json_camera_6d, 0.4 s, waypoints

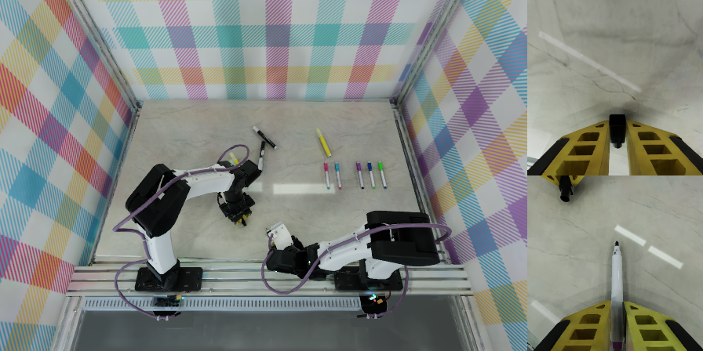R 46 224 951, -36 -15 92, 83 -50 24, 8. L -76 149 993, 11 64 76, 83 -48 29, 11. Camera 952, -1 -50 -87
{"right": {"position": [0.046, 0.224, 0.951], "rotation": [-0.426, -0.853, -0.301, 0.831, -0.500, 0.243], "gripper": 0.008}, "left": {"position": [-0.076, 0.149, 0.993], "rotation": [-0.554, -0.598, 0.579, 0.826, -0.483, 0.291], "gripper": 0.011}}

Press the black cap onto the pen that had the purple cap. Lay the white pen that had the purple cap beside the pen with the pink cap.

{"right": {"position": [0.043, 0.213, 0.931], "rotation": [-0.420, -0.856, -0.302, 0.831, -0.496, 0.252], "gripper": 0.000}, "left": {"position": [-0.042, 0.123, 0.982], "rotation": [-0.613, -0.562, 0.556, 0.780, -0.544, 0.310], "gripper": 0.000}}
